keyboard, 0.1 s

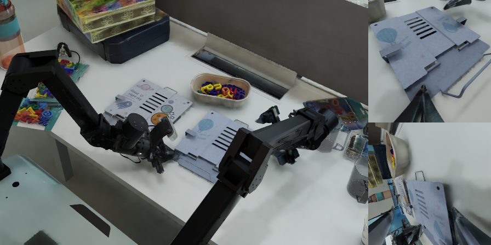R 233 993 974, -47 60 65, 40 80 -45, 86. L -19 1042 939, 81 54 24, 29 0 -96, 0. Camera 1054, 0 70 72, 100 -1 0

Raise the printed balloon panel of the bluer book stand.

L> r1
